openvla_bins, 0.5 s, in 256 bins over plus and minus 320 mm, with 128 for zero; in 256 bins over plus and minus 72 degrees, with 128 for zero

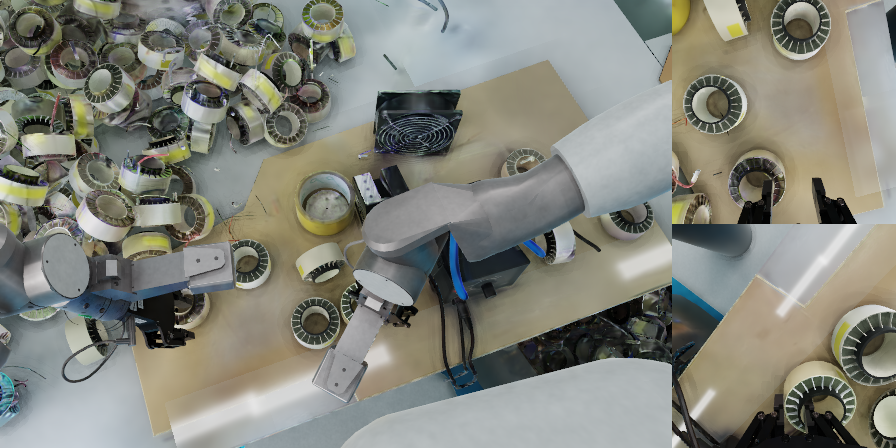R 61 123 812, 0 37 93, -86 -48 19, 17. L -197 123 759, 31 33 89, 17 91 -39, 36. Camera 832, 0 -37 -93

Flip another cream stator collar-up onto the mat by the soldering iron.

128 128 128 128 128 128 0 125 124 130 128 115 148 134
